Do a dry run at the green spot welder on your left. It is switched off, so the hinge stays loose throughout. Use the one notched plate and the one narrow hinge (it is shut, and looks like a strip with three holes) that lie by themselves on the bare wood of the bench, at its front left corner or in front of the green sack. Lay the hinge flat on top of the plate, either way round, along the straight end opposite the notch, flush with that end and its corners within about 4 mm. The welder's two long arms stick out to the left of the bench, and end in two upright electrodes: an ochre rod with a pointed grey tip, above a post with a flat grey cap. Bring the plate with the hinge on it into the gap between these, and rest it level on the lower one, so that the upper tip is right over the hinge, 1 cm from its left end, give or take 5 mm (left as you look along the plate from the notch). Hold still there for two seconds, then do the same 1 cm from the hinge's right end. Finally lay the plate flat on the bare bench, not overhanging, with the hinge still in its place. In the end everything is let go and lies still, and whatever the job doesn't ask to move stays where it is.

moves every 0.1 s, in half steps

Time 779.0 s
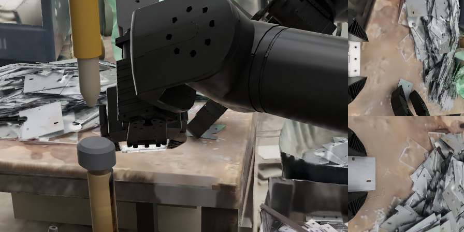C523 R503598469439577521533501594057e610547503 L485587433493564576600500509057e565537346

R500504500e492488515
R502504499500500500508e490486519
R500500504
R502502499500498500508
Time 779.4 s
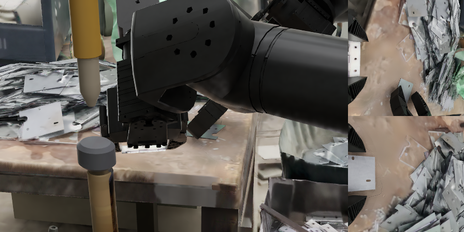C523 R503598469439577521533500594067e609546505 L485587433493564576600500509057e565537346

R501500497500500500509
R503484501500500500508
R504466503e488478527
R513456527e499480548 L505500504500496500490
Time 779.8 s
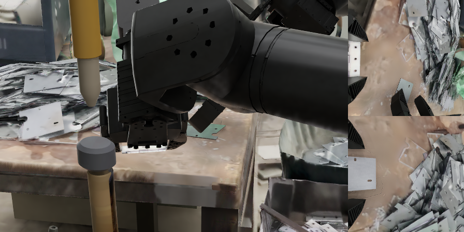C523 R504596469440577520533501594076e608545506 L485587433493564576600500509057e565537346

R521456550 L509500509500490500490
R525466555 L511500508500492500490
R528474551 L516500512500486500490
R535482556 L520500516501480502490
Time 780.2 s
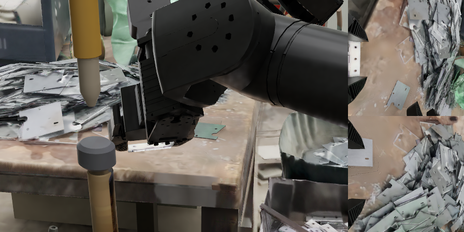C523 R509588479439576521533500595076e612543517 L487588435486565575598500518057e568539344

R536484562 L530500522500480500490
R522490536 L518500513500488500490
R524488535 L519496519503488501490
R532486546 L519500519500480500490
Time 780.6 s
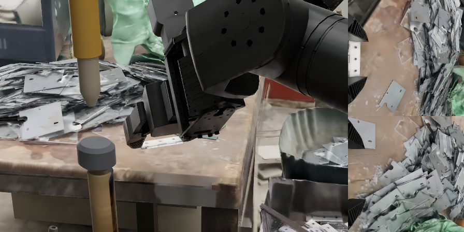C523 R515585489439576521533500595076e619542526 L491588438475565572595501532057e573543343

R536484567 L531500528502478499490
R522490536 L519498519502488499490
R524490535 L520500516502488499490
R531486545 L519498517500480500490
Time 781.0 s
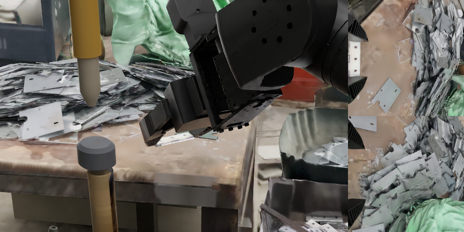C523 R520582499439576521533500595076e625540533 L495588442466565568590500544057e577548345

R536482567 L531498528502478499490
R522490536 L519498517502486499490
R524492535 L519498517502486499490
R533488544 L518498515501480502490
